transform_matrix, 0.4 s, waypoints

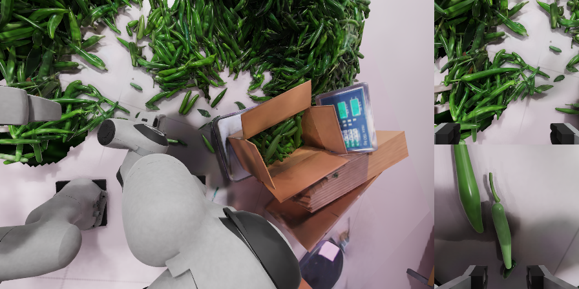R 241 -99 70, -14 -47 -87, 98 -22 -3, 33. L 326 208 310, -2 -1 -100, -2 -100 1, 78. Camera 307 -121 826, -11 -28 -96, 4 -96 27
right matrix: 0.171 0.976 -0.135 0.241 0.854 -0.215 -0.473 -0.099 -0.491 -0.035 -0.871 0.070; gripper: 0.033
left matrix: 1.000 -0.024 -0.017 0.326 -0.025 -1.000 -0.008 0.208 -0.017 0.008 -1.000 0.310; gripper: 0.078

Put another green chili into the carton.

right matrix: 0.117 0.985 -0.130 0.236 0.794 -0.172 -0.584 -0.105 -0.597 -0.035 -0.801 0.036; gripper: 0.032
